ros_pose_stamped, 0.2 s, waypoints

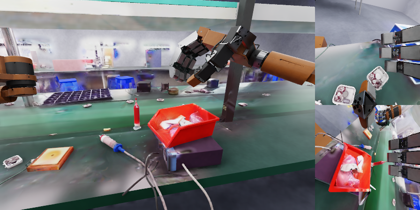R 515 -93 279, -23 47 -85, -97 -3 24, 69, tips -133 -46 136, -172 -125 131, -147 -153 129, -123 -179 116. L 453 643 87, -46 -22 -86, -70 69 20, 45, tips -132 58 131, -148 119 125, -113 136 127, -89 161 116. Base. Camera 72 1 364, 94 0 -35, 0 -100 0
right_pose: {position: {x: 0.5153, y: -0.0926, z: 0.2787}, orientation: {x: -0.669, y: 0.692, z: 0.259, w: 0.087}}
right_gripper: {position: 0.0689}
right_thumb: {thumb_x: -0.1335, thumb_y: -0.0464, thumb_z: 0.1365}
right_index: {index_x: -0.1719, index_y: -0.1249, index_z: 0.1313}
right_middle: {middle_x: -0.1473, middle_y: -0.1531, middle_z: 0.1293}
right_ring: {ring_x: -0.1232, ring_y: -0.1788, ring_z: 0.1162}
left_pose: {position: {x: 0.4525, y: 0.6433, z: 0.0873}, orientation: {x: 0.396, y: -0.879, z: 0.008, w: 0.265}}
left_gripper: {position: 0.0452}
left_thumb: {thumb_x: -0.1317, thumb_y: 0.0576, thumb_z: 0.1309}
left_index: {index_x: -0.1483, index_y: 0.1194, index_z: 0.1252}
left_middle: {middle_x: -0.1129, middle_y: 0.1363, middle_z: 0.1275}
left_ring: {ring_x: -0.0892, ring_y: 0.1614, ring_z: 0.1159}
base: {forward: 0.0000, left: 0.0000, turn_left: 0.000}

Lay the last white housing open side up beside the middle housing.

right_pose: {position: {x: 0.5159, y: -0.0930, z: 0.2791}, orientation: {x: -0.665, y: 0.694, z: 0.260, w: 0.086}}
right_gripper: {position: 0.0683}
right_thumb: {thumb_x: -0.1337, thumb_y: -0.0464, thumb_z: 0.1364}
right_index: {index_x: -0.1722, index_y: -0.1252, index_z: 0.1312}
right_middle: {middle_x: -0.1478, middle_y: -0.1534, middle_z: 0.1292}
right_ring: {ring_x: -0.1233, ring_y: -0.1789, ring_z: 0.1162}
left_pose: {position: {x: 0.4579, y: 0.6428, z: 0.0591}, orientation: {x: 0.396, y: -0.879, z: 0.008, w: 0.265}}
left_gripper: {position: 0.0439}
left_thumb: {thumb_x: -0.1317, thumb_y: 0.0567, thumb_z: 0.1316}
left_index: {index_x: -0.1488, index_y: 0.1198, index_z: 0.1251}
left_middle: {middle_x: -0.1128, middle_y: 0.1362, middle_z: 0.1275}
left_ring: {ring_x: -0.0887, ring_y: 0.1608, ring_z: 0.1159}
